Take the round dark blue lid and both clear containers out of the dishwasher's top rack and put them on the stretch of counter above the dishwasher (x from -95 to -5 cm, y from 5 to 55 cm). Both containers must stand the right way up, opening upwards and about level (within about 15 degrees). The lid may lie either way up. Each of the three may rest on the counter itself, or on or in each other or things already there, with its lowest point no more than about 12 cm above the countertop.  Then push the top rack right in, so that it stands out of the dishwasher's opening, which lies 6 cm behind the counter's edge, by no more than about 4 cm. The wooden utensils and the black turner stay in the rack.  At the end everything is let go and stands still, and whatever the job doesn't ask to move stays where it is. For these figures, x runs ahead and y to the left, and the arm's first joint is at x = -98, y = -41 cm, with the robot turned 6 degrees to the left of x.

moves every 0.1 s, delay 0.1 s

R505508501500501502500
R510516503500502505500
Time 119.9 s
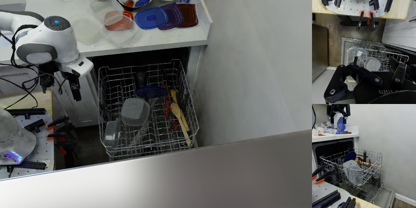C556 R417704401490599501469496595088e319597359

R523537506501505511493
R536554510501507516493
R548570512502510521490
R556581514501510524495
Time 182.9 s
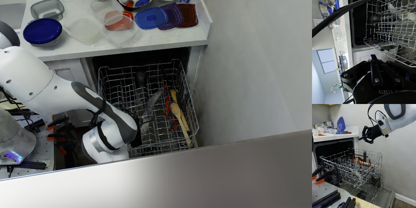C556 R453728387481543588507590458000e392609356

R552585448494503497500
R542590460495501497500
R535593469496501497500
R526602480498499497500
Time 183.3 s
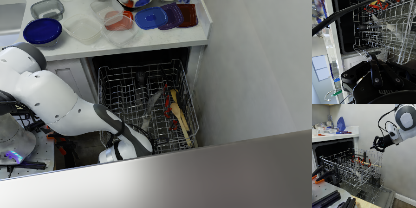C556 R467746374486549586505587452000e406623351

R520610488499498497500
R514608495500498498500
R510603499501498498500
R506584502501498497500
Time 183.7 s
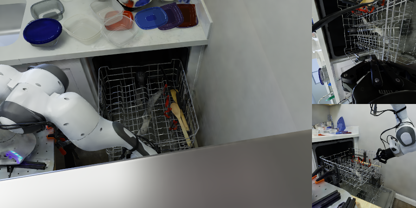C556 R473770372487550585505586450000e416640348

R504567502501498497500
R502549501501498496500
R501537499500498496500
R499528497500499496500
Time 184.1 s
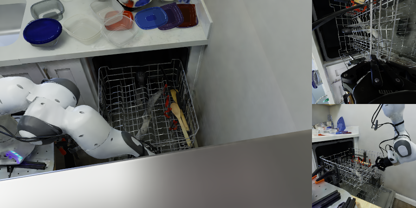C556 R475784374486550586505587451000e421653347

R497524496500499497500
R495522496500499497500
R494522496
R493522497
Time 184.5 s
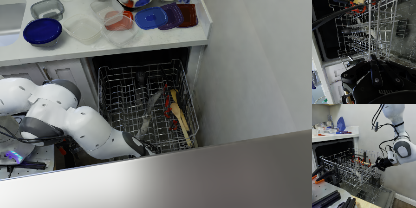C556 R476785374486550586505587450000e421655347

R493522497
R494520497
R496514498
R499507499
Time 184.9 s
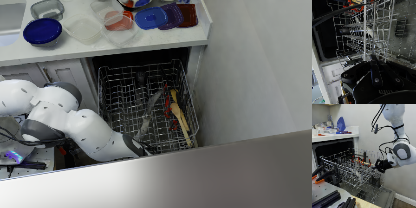C556 R474790373487550586507587450000e422657346

hold
R502497500
R501496500
R499497500
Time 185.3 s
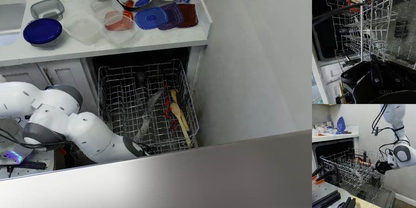C556 R475791373487550586508587451000e422659345

R497498500
R497498500
R497498501
R497498500
R497498500
R497498500
R497498500
R497498500
R497498500
R497498500
R498498500
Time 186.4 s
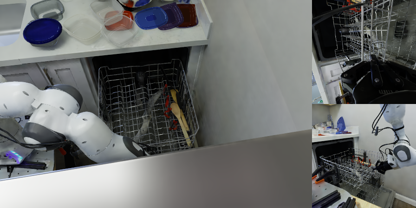C556 R475791373487550586508587451000e422659345

hold
hold
hold
hold
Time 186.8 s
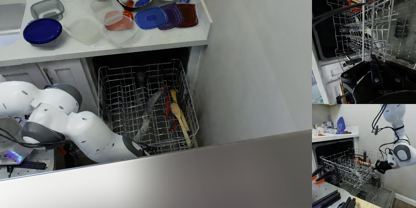C556 R474790373487550586508587451000e422658346

hold
R500502502
R500502505
R499502511
R498501517
R498501523
R499500527
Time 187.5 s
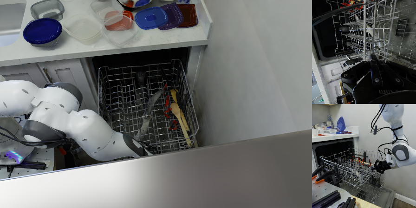C556 R473791376485550585508587451000e422657347

R500499535
R499499543501503499500
R497499556502503499500
R495499566502502499500
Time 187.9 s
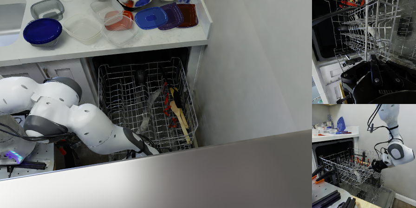C556 R471791383484551584508586449000e422655351

R494499576502502499500
R493499583502502498500
R492499587502502498500
R492499589502502498500
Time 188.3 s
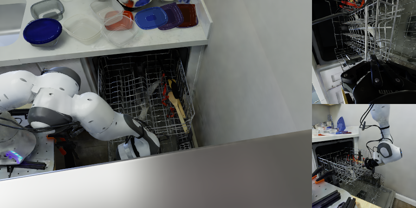C556 R468791402484551585507586450000e423652358

R492499588501502498500
R492499587501502498500
R492499585501503498500
R492499584501503498500
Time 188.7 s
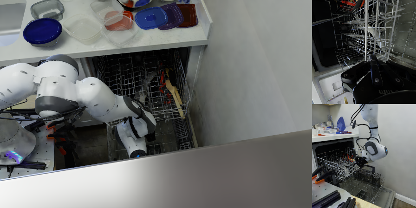C556 R464791427484551585507586450000e423650368

R492499584502503498500
R492499584502502498500
R492499584502502499500
R493501585
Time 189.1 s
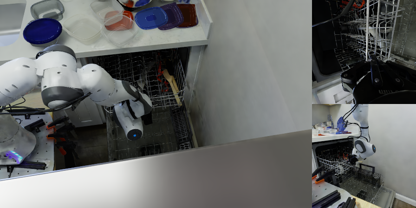C556 R460791450485552584508586449000e422650378

R495501586503502499500
R494501590504502500500
R494501594504502501500
R493501597505502501500
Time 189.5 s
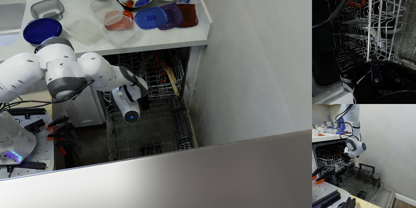C556 R457791471485554583509584447000e420651388

R494501591505502501500
R495501585505503501500
R498501570505503501500
R500501558505503501500
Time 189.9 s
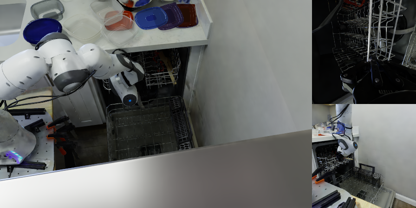C556 R453791494485554583510584447000e418656398

R505501545505504501500
R508501537504504501500
R510501529504504502500
R511501524504505502500
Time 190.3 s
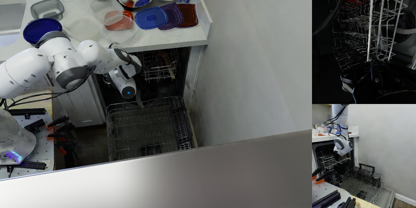C556 R450791504484553583511585448000e416659404

R512501520504505501500
R512501516504504501500
R513501514503504501500
R513501513503504501500
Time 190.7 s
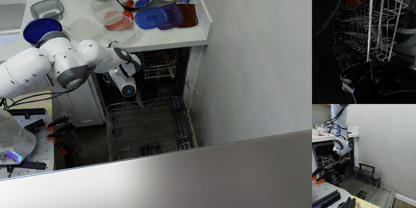C556 R449791506484553583510585448000e416660405

R513501513503504501500
R513501513503504501500
R513501512503504500500
R513501509503504500500
R512501506502503499500
